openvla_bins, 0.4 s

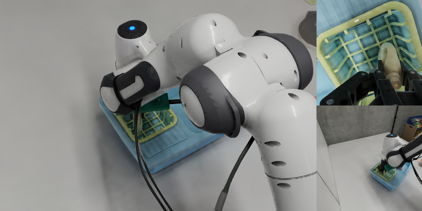R -59 24 1448, 0 57 82, -99 11 -7, 27. Camera 1316, 0 -56 -83

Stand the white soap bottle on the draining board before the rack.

128 122 119 128 128 128 0
